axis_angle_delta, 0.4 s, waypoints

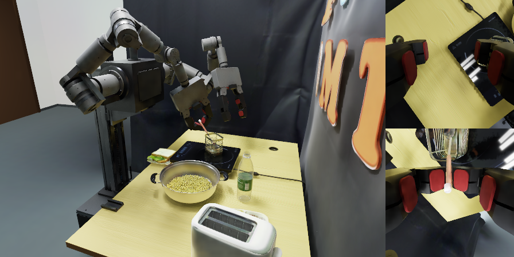R 364 79 194, 18 43 -88, -66 -61 -43, 2. L 525 191 237, 32 -27 -91, -63 -78 1, 106. Camera 750 -1147 652, -32 88 -34, 94 34 0

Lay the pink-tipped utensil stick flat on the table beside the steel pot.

right position: -0.5 -0.2 11.6; rotation: -0.62 0.04 0.78 0.5; gripper: 0.0
left position: 0.0 0.0 0.0
